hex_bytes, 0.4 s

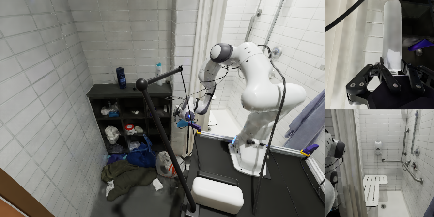R 145 807 1059, -10 55 83, -99 1 -12, 45. Camera 1121, 0 58 81, 100 0 0

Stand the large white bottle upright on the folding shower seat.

8A05D577E88680E850E56
